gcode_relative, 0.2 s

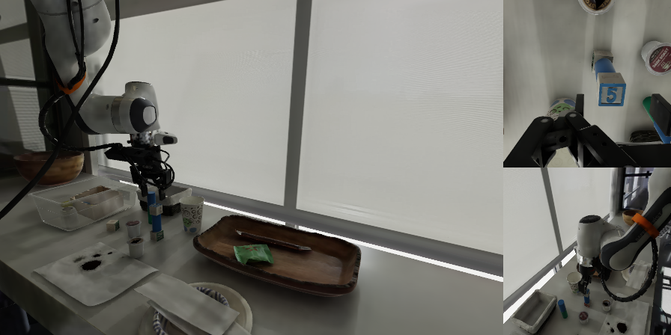R 532 207 152, 10 2 -99, -15 99 1, 67. Camera 0 -457 445, 84 48 -23, 50 -86 4

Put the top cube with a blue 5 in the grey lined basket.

G91 G1 X0.0 Y0.3 Z-1.7 A0.0 B0.0 C0.0 S67.1
